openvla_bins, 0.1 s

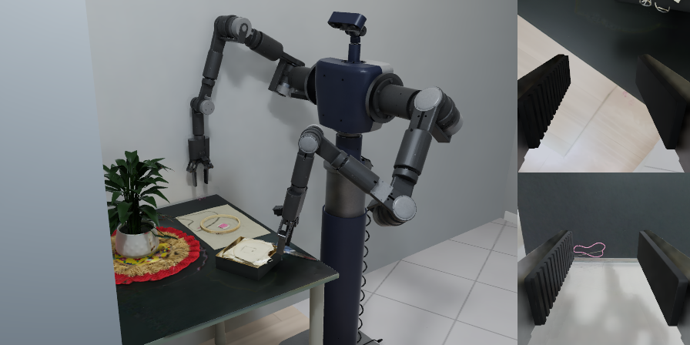R -245 41 2224, 0 95 32, -81 19 -55, 46. L 73 218 1566, -19 89 41, 37 -32 87, 47. Camera 893, 0 -94 -34

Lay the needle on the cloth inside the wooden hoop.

128 128 128 128 128 128 162 128 128 128 128 128 128 164
